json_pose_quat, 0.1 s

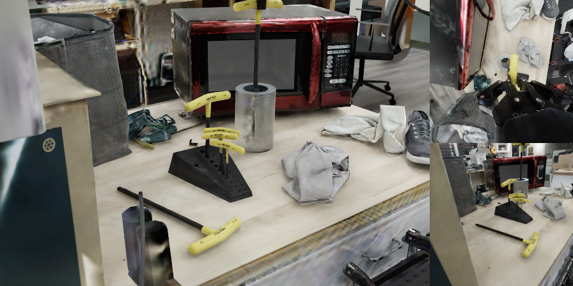R 639 -37 359, -1 1 -100, -99 15 2, 21. Camera -276 772 533, 74 -55 -40, -60 -80 0
{"arm": {"position": [0.639, -0.037, 0.359], "rotation": [0.001, 0.650, -0.760, -0.010], "gripper": 0.021}}

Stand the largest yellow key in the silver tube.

{"arm": {"position": [0.637, -0.042, 0.306], "rotation": [-0.012, 0.650, -0.759, -0.019], "gripper": 0.000}}
